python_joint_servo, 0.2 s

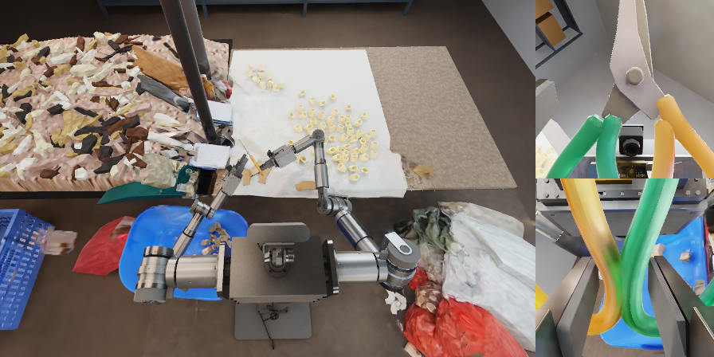R joints 155 -109 -67 -41 52 117 -38, 460 49 476, -42 88 -23, 71 16 -69, 23. L joints -87 -83 123 -120 -158 9 96, 488 118 521, 64 -55 54, -71 -16 69, 74. Camera -151 29 1518, 47 -1 -88, -2 -100 0
right.servo_j([2.710, -1.898, -1.173, -0.708, 0.904, 2.046, -0.663])
right.gripper.move(0.023)
left.servo_j([-1.526, -1.453, 2.145, -2.099, -2.756, 0.155, 1.673])
left.gripper.move(0.074)

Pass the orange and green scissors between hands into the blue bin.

right.gripper.move(0.000)
left.servo_j([-1.542, -1.457, 2.147, -2.093, -2.758, 0.146, 1.670])
left.gripper.move(0.049)
